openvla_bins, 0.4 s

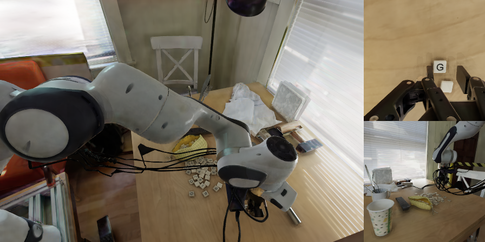R 238 300 641, 4 70 71, 2 -71 70, 38. Camera 705, -3 -71 -71

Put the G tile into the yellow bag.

128 128 128 128 127 128 108
